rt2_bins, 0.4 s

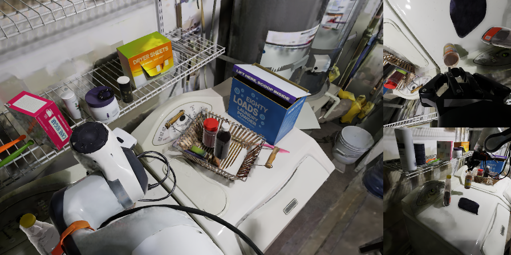R 572 -100 241, 29 -11 -95, 46 89 4, 30. Camera 138 -9 908, 48 -45 -75, -68 -73 0

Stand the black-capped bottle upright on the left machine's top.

0 142 162 121 129 127 119 254
